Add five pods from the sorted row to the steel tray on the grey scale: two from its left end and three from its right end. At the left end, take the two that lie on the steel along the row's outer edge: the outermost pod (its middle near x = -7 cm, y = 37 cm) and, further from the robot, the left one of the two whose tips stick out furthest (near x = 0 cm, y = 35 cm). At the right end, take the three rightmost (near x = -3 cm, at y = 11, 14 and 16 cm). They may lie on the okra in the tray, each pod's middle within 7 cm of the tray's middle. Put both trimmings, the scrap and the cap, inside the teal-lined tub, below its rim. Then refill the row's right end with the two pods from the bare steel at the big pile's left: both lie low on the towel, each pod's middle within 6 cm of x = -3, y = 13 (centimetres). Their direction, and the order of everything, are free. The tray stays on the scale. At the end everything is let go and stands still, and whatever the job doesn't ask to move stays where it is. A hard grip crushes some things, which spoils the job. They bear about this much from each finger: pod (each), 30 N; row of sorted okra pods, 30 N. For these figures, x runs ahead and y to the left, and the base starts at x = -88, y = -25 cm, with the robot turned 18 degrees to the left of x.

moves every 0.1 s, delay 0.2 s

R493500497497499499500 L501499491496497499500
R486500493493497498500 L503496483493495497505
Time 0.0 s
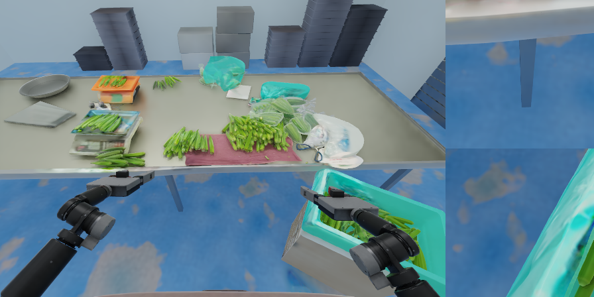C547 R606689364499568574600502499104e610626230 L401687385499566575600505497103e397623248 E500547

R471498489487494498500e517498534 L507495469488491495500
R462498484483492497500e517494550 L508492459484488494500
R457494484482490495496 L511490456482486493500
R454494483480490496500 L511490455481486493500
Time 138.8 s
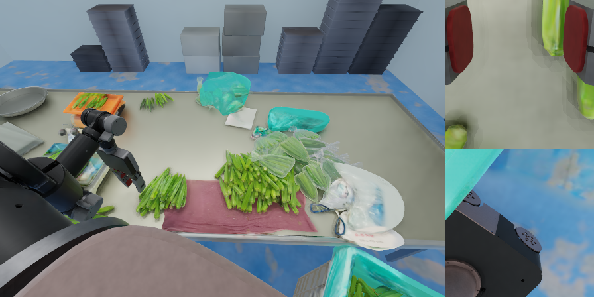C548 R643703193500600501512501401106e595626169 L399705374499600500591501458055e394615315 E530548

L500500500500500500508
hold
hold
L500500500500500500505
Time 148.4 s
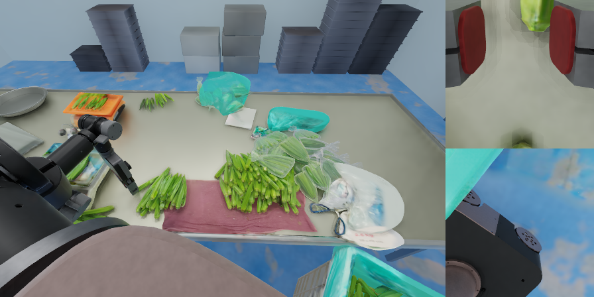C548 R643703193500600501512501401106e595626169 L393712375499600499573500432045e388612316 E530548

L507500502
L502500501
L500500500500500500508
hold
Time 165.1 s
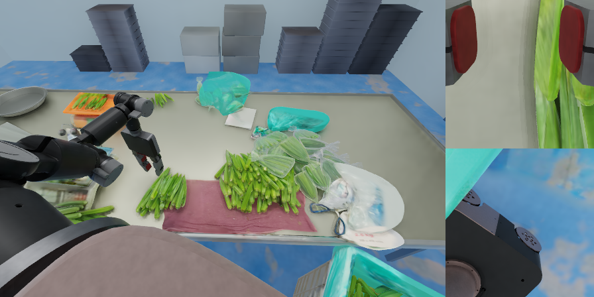C548 R643703193500600500512501401106e595626169 L415705397499600500591501458058e407602337 E530548

hold
L500500500500500500508
hold
hold
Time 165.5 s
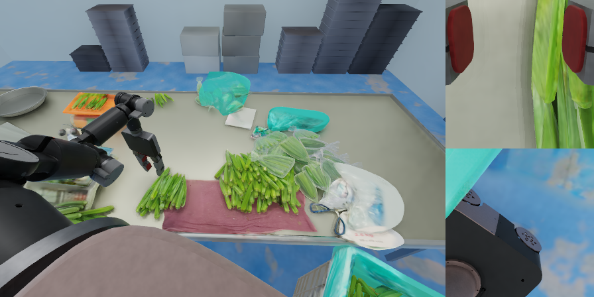C548 R643703193500600500512501401106e595626169 L415705397499600500591501459059e407602337 E530548

hold
L500500500500500500506
hold
hold
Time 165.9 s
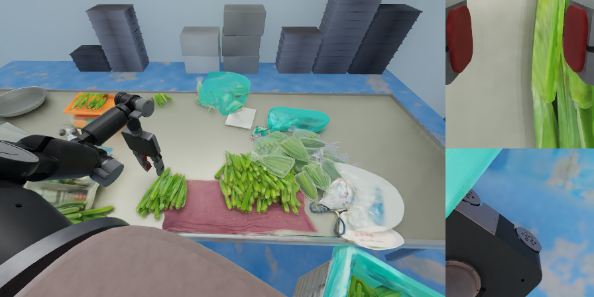C548 R643703193500600500512501401106e595626169 L415705397499600500591501459056e407602337 E530548

L500500500500500500509
hold
hold
L500500500499500500505
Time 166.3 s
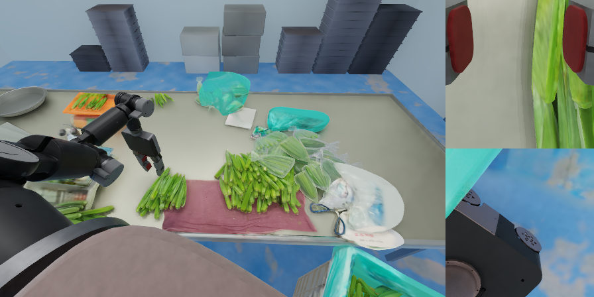C548 R643703193500600500512501401106e595626169 L415705397499600500591501459052e407602338 E530548

L500500500500500500506
hold
hold
L500500500499500500509
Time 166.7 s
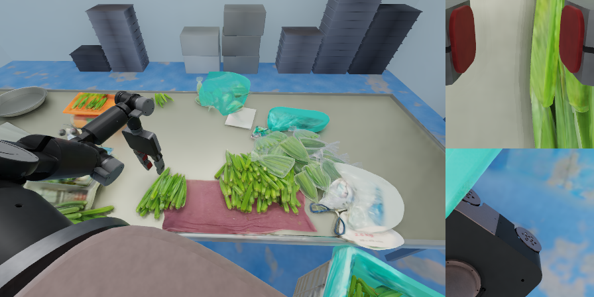C548 R643703193500600500512501401106e595626169 L416704397499600500591501458055e407601338 E530548

hold
hold
L500500500500500500506
L500500500500500500505
